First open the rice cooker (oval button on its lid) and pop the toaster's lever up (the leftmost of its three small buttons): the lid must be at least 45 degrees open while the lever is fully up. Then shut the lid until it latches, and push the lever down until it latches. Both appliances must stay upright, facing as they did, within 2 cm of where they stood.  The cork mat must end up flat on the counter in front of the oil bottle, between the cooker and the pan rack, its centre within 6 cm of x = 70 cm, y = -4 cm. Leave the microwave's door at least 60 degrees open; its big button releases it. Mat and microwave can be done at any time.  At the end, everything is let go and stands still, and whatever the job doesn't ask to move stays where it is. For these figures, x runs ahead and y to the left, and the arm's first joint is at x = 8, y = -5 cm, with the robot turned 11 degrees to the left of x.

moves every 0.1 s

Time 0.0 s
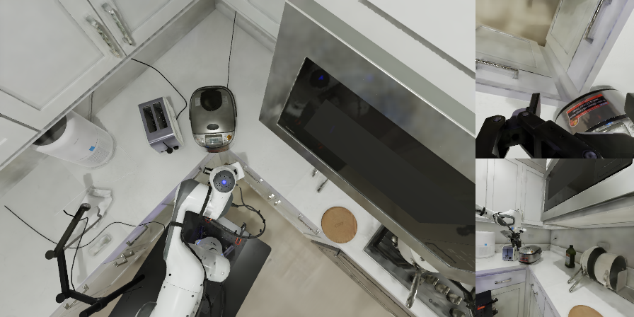C577 R479771296487597521408480535088e450705167

R498497515502497498482
R496495529503494497482
R494492543504491495485
R495493538503492496495
R496492542503491495483
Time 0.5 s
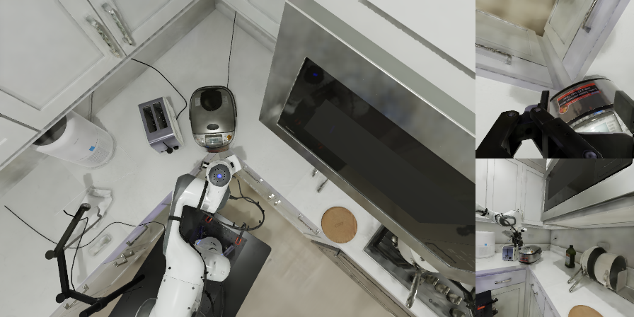C577 R477769305489596525406482529070e452702172

R497491545503490495483
R496490550504489494482
R498491541503491495488
R498492542503491494480
R499491545503490494483
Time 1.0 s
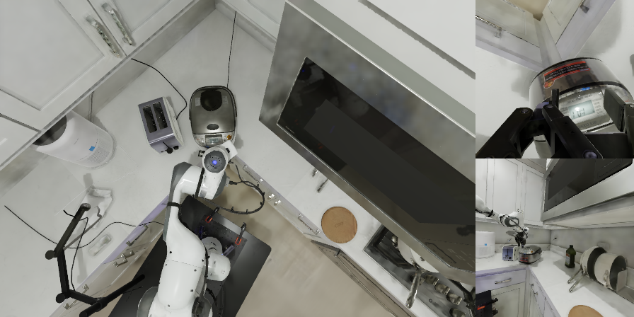C577 R475767319491595529403486518045e455699182

R497489550504489493485
R498491541503491494495
R498492543503491494483
R498492545504490494483
R498490548504489493485
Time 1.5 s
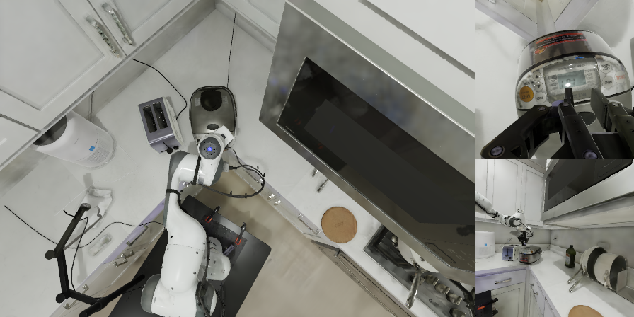C577 R473764334494594533401491507020e458697192

R498492541503491494495
R498493538503492495483
R499493534503492495483
R500493531503493495485
R500493527502494495495
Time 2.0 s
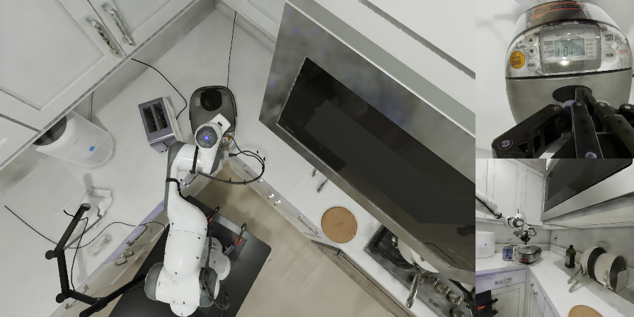C577 R471762345495593537400495499000e460696201

R500494523502495496500
R500495520501495496500
R500496518501495497500
R501496517501496497500
R501496516501496497500
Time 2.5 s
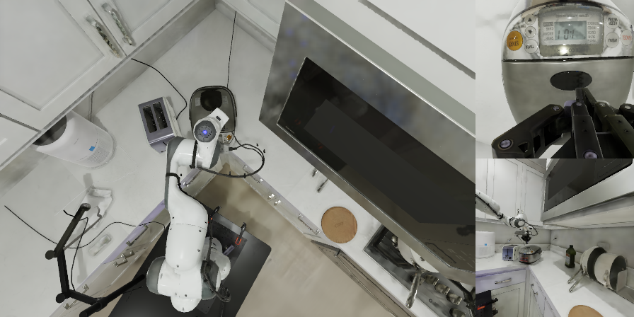C577 R471761350495592538400497495000e461696205

R501496516501496497500
R501497513501497497500
R501497510501497497500
R501498508501498498500
R501498506
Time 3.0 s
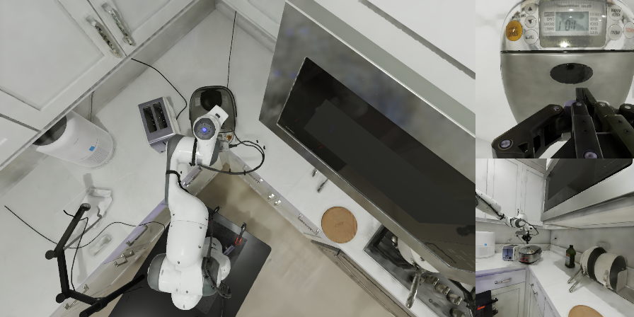C577 R470761353496592539400498493000e462696207

R502498505
R502498505
R502498504
R501499503
hold
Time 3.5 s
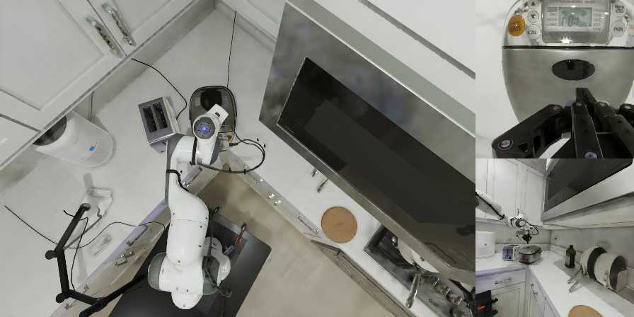C577 R471760354496592539400499492000e462696208

hold
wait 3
R501512501
R501525504500501500500
R501531505
R501532504
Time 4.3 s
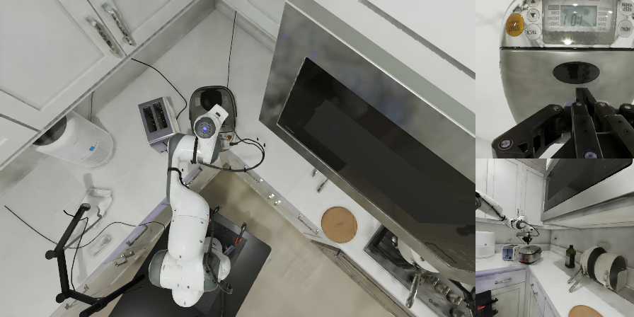C577 R471765356497592539400500492000e462697210

R500525502
R500517500
R500512499
R500510499
R500510499
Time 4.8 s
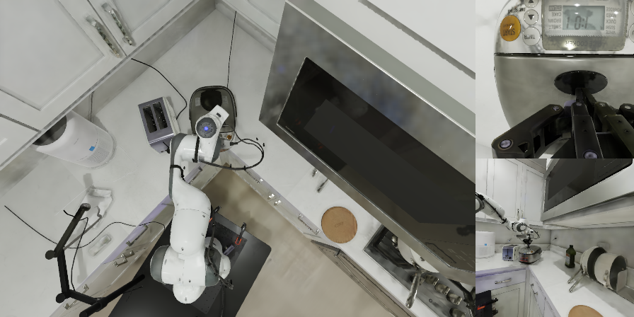C577 R471771358496592539400500492000e463697213

R500511499
R500512499
R499513499
R499517500
R499523501
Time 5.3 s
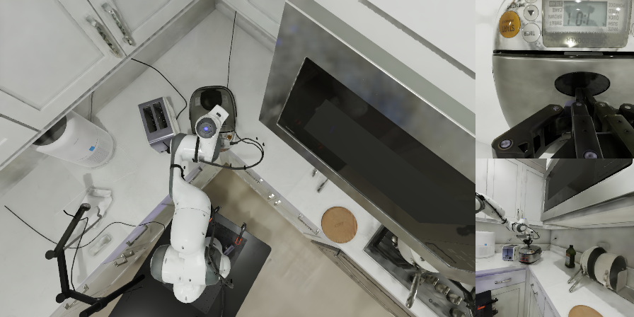C577 R471771359497592540400500492000e463697214

R499524501
R499524500
R500517487
R501509473
R502501460
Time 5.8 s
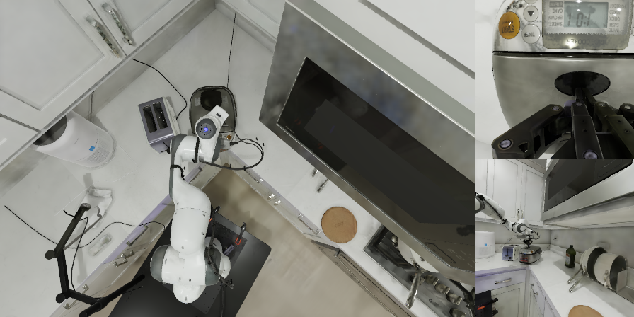C577 R471771358497591541400501492000e463697213

R502501460
R501498451
R499499444497501502500
R498498438497501502500
R497499448497501503500
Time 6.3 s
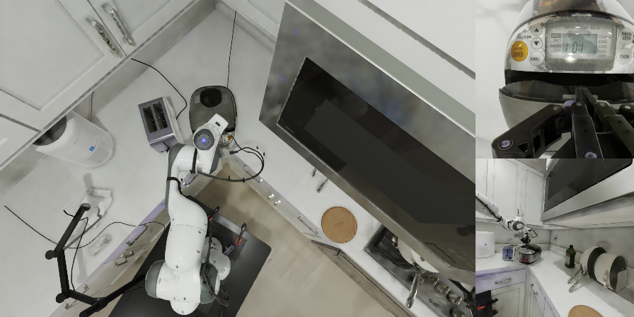C577 R472767347499591541400502493000e460696201

R486503451500500504500
R474508454502499505500
R466513454504498505500
R461518459506498505500
R459521463507498505500
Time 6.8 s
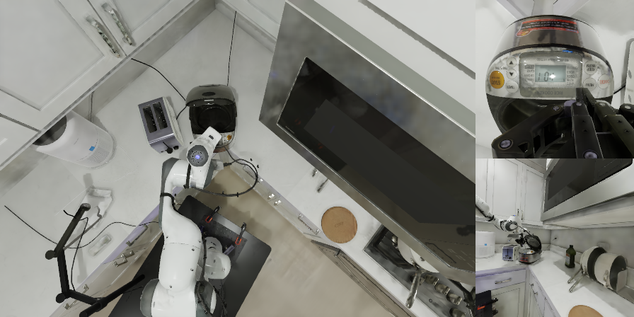C577 R463770335495590543400499490000e458697189

R459524467508498506500
R471519474506499505500
R472519475506499505500
R471519476507499505500
R465521475508499505500
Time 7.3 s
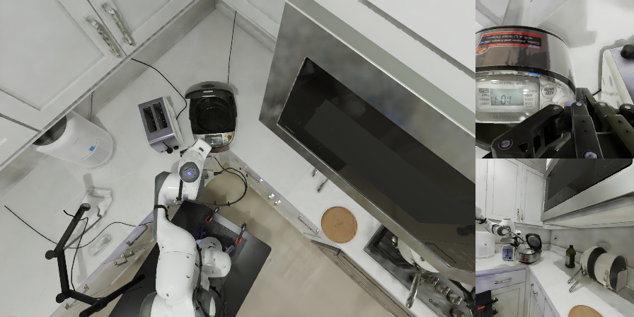C577 R449777329489586549401496487000e457699181

R473517477506500504500
R473518476506500504500
R472518476506500504500
R467520475507500505500
R475517478505500504500
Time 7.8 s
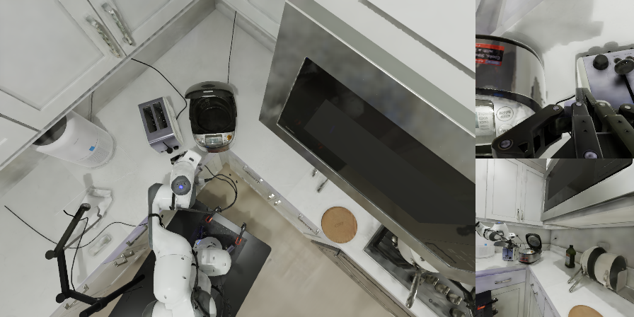C577 R436784324485582555402494482000e458700178

R475518478505501505500
R474519480506501505500
R469523480506501505500
R477520483504501504500
R477523486503502504500
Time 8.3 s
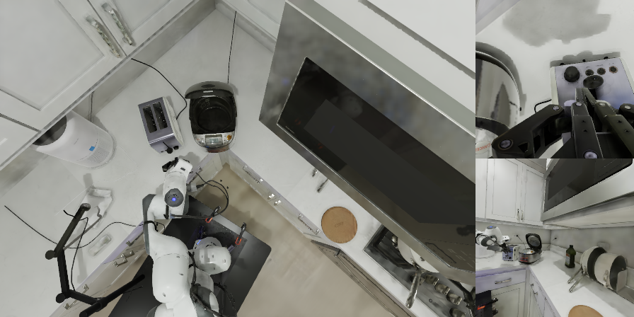C577 R424790319481578560403492478000e461699178

R475525490503502505500
R470530491504502505500
R477526492502503504500
R478529495501503504500
R478530500501503504500
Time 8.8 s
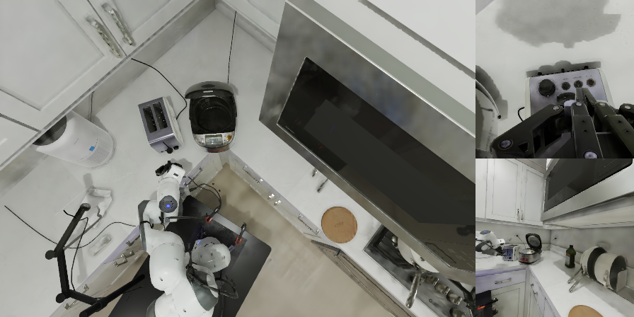C577 R413798317477574563403491476000e461697188

R475531501502503504500
R481528502500503503500
R487525509499504502500
R492518516499504502500
R495512520500504503500
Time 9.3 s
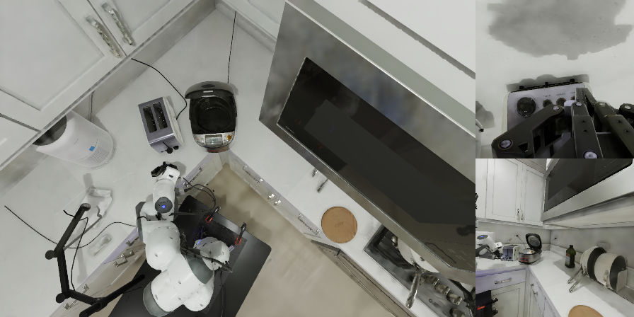C577 R405807318476573564404490475000e457696203

R496510519500504503500
R497509516500503502500
R498508513499503502500
R498506511500503502500
R498505510500503502500
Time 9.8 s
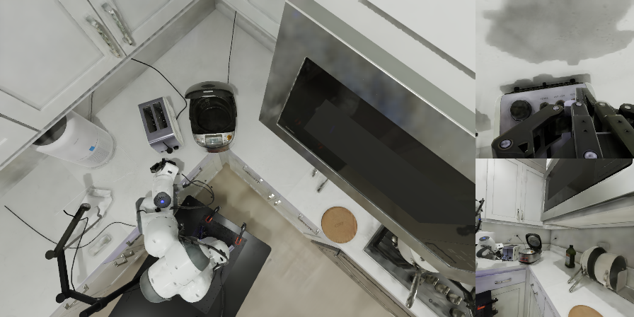C577 R403810323476572565403489476000e454697211

R499505509500503502500
R499505509499503502500
R501504507499503502500
R503502505
R504501503
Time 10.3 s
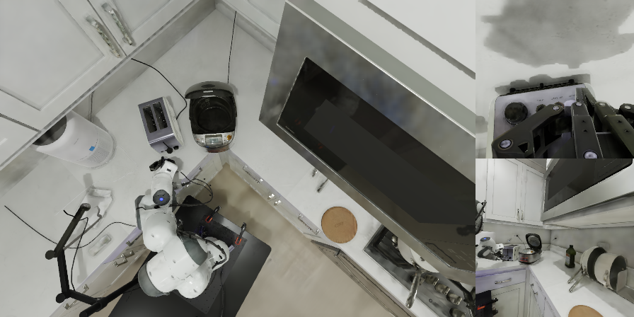C577 R401811325476572565403489476000e453698214

R505500501
R505500500
R505500500
R504500500
R503500499
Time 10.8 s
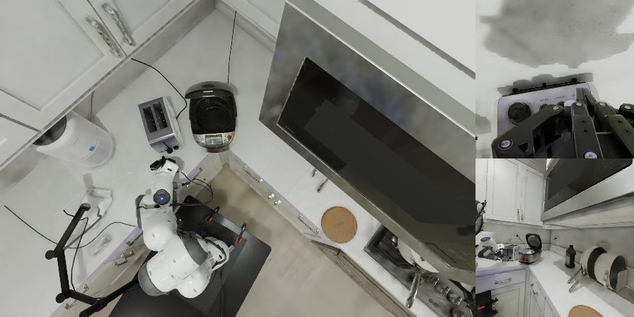C577 R402811326476572565403488478000e453698215

R502500498
R501500498
R501500498
R501501498
R501500498
R501500498
hold
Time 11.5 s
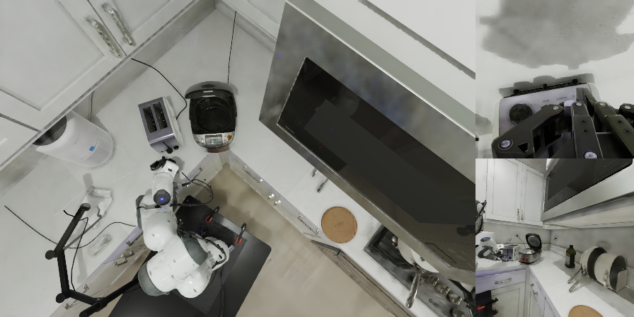C577 R402811326477572565403488479000e453698215

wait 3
R499500502500499500500
R497500504
R497501505
R497502507500499500500
R495503510
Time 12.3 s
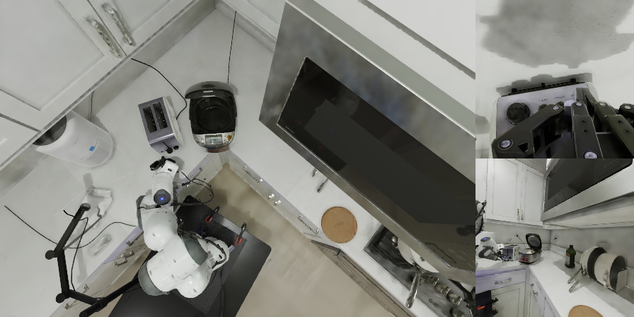C577 R401811326476572565403488477000e453698215

R496504510
R496505513
R495505515
R495504515
R495504516
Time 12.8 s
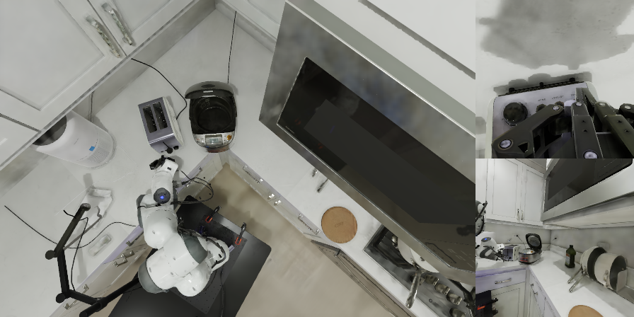C577 R401812328475572565404488477000e452698217

R495504517
R495504516
R495505517
R495505517
R496505516
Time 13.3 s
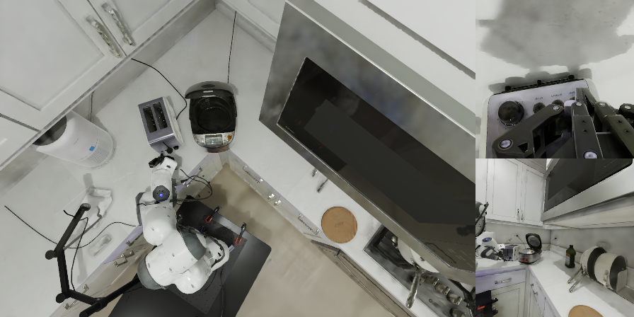C577 R399812330475572565403487477000e451699219

R496505517
R496505518
R497505517
R497505514
R498505512
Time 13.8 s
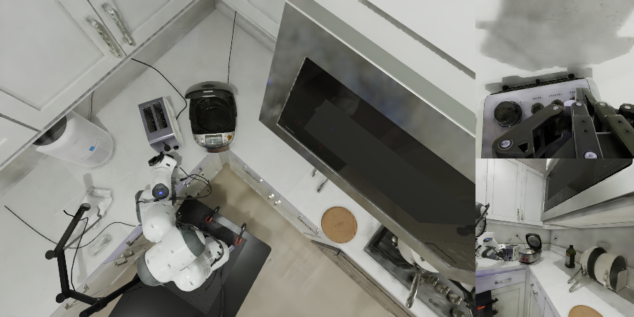C577 R398813332475572565403487478000e450699221

R500500500
R500500500
hold
hold
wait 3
R505493488
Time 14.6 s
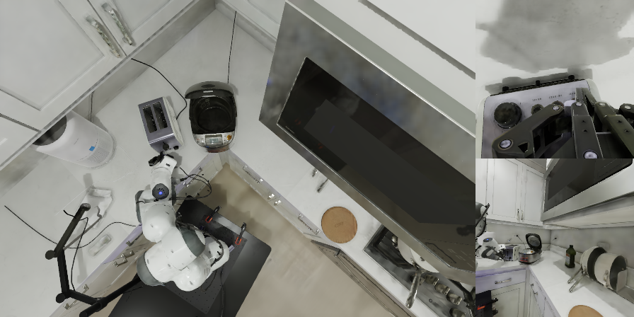C577 R398813332475572565403487477000e450699220

R511486476
R516480465
R515481466
R520471460
R525462455
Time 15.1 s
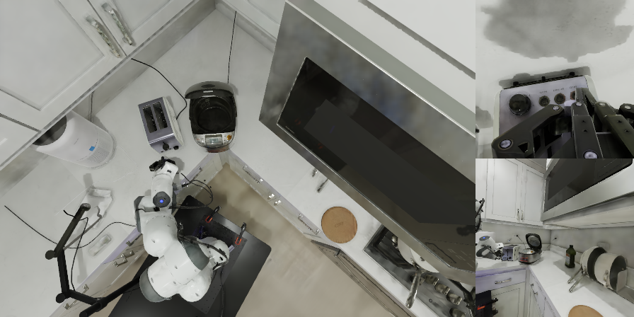C577 R403807323476571566403488478000e455697208

R529445466
R533431478
R538423492
R540423500
R542428509500501498500
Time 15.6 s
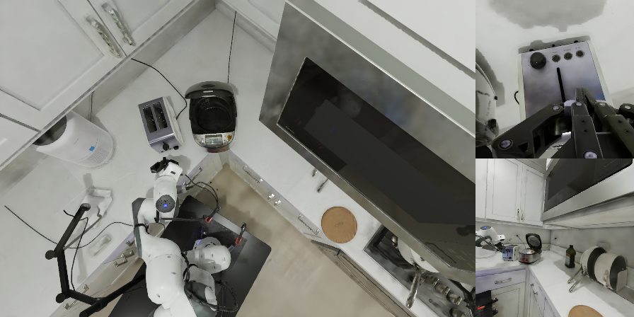C577 R413783319475571566404486478000e460700178

R542432517499502497500
R545440527498503496500
R549445534498504495500
R551450540497505495500
R552453544497505495500
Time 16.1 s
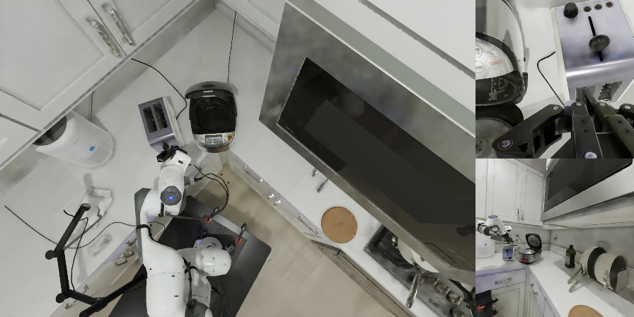C577 R429759327480571568402490482000e456703169

R552455546497505495500
R551456548496504495500
R552457550496504495500
R552456551496504495500
R553457553496505496500
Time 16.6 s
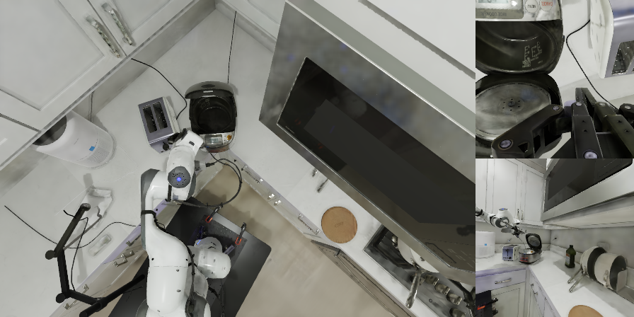C577 R446741341488571569401495487000e454700179

R553457554496505496500
R551459558496505496500
R549460562496504497500
R540467562496504498500
R533474560496503499500
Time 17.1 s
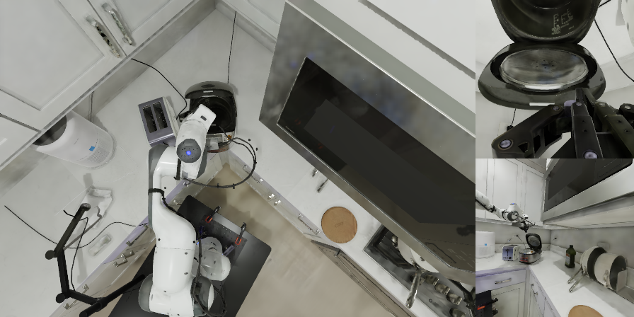C577 R461725358493572569400500490000e457697195

R528480558496503500500
R522488546496503500500
R520495547496503500500
R518499549496503500500
R518502555495504501500
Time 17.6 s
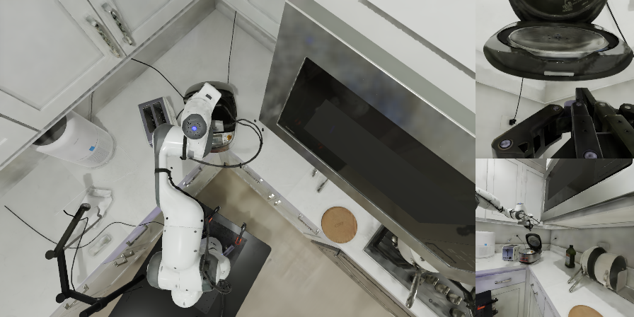C577 R465719373494573569400501490000e461697211

R516504545496504501500
R514513546496503501500
R512522546495503500500
R510529548495503500500
R509526540495503501500
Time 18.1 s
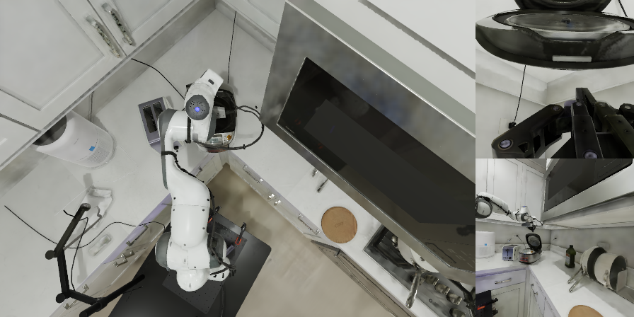C577 R467723386494574567400501490000e465700225

R508534528494503501500
R509541517493504500500
R508543509492504499500
R508542493491504499500
R509541479490503499500
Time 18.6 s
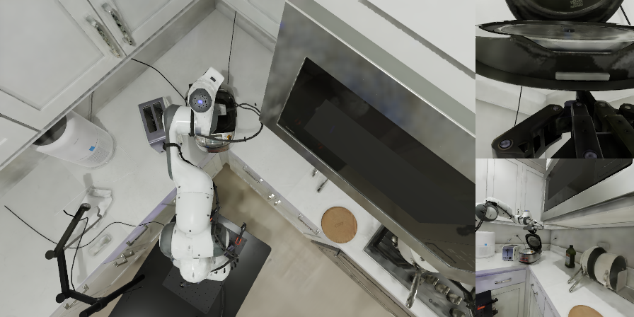C577 R466735391493578562400500490000e467702231

R511541466489504499500
R512533467491504499500
R513533462490504499500
R513536459489504499500
R513542455488503499500
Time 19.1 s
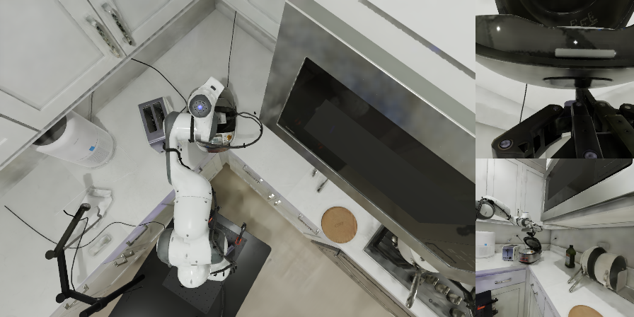C577 R467745382495584555400500491000e466700226

R512536463490503500500
R511539465490503500500
R511543466490503500500
R511546466489502500500
R511549468488502500500
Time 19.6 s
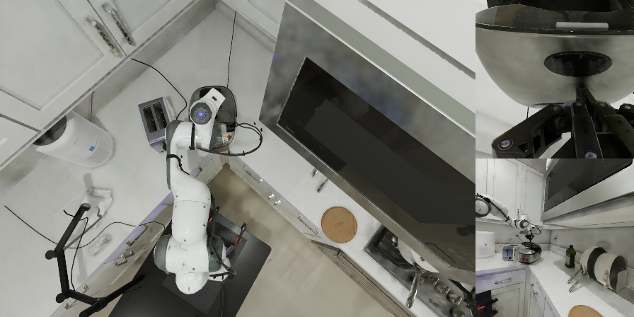C577 R468757372496589546400500492000e464699222

R510549471488502500500
R510538478491502500500
R510534483493502499500
R510531486495502499500
R510534487495502499500
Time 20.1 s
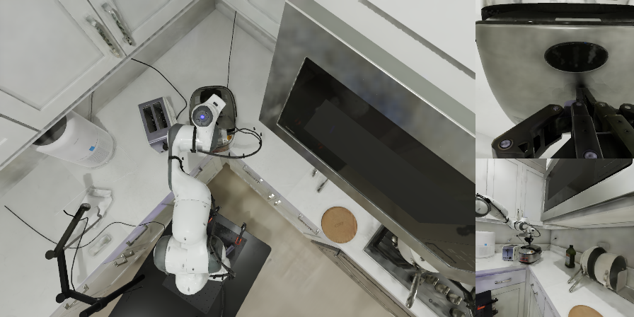C577 R468765368496591541400500492000e464699221

R510538487495502499500
R510541488495502499500
R510544488495502500500
R510543488494501500500
R510545489494501500500
